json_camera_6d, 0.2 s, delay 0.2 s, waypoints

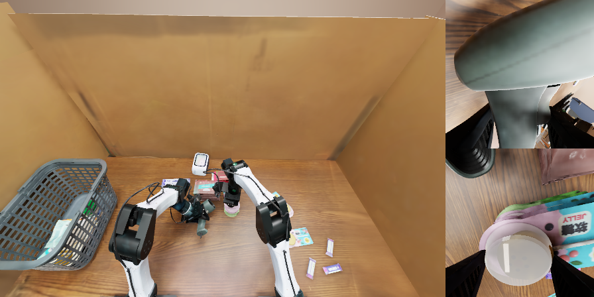R 48 257 889, -4 71 70, 22 -68 70, 66. L -94 336 840, 61 65 45, 79 -53 -32, 50. Camera 913, 1 -71 -71
{"right": {"position": [0.048, 0.257, 0.889], "rotation": [-0.974, -0.183, 0.132, 0.223, -0.680, 0.699], "gripper": 0.066}, "left": {"position": [-0.094, 0.336, 0.840], "rotation": [-0.034, -0.553, 0.833, 0.790, -0.526, -0.317], "gripper": 0.050}}

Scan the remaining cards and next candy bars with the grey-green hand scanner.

{"right": {"position": [0.052, 0.264, 0.891], "rotation": [-0.977, -0.161, 0.142, 0.214, -0.678, 0.703], "gripper": 0.060}, "left": {"position": [-0.094, 0.335, 0.840], "rotation": [-0.035, -0.552, 0.833, 0.790, -0.527, -0.315], "gripper": 0.043}}
